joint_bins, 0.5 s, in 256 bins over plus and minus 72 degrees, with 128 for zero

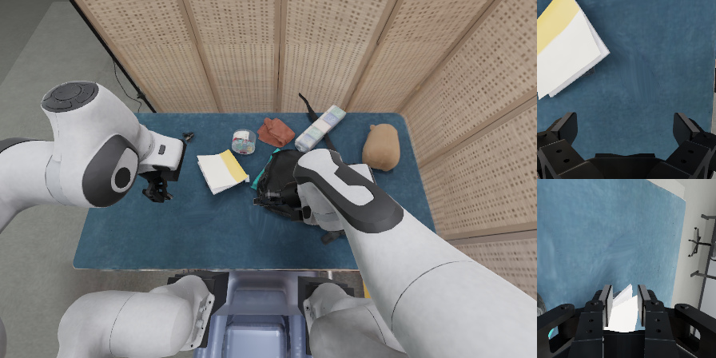R joints 12 -21 6 -164 77 125 88, 307 0 211, -4 79 -61, -10 60 79, 24. L joints -1 -41 0 -154 1 113 46, 328 247 310, 0 1 -100, -100 3 0, 85. Camera 132 -37 857, 37 3 -93, 5 -100 -1

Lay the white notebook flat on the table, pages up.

139 138 136 125 184 137 123 71 128 128 128 128 128 128 128 255
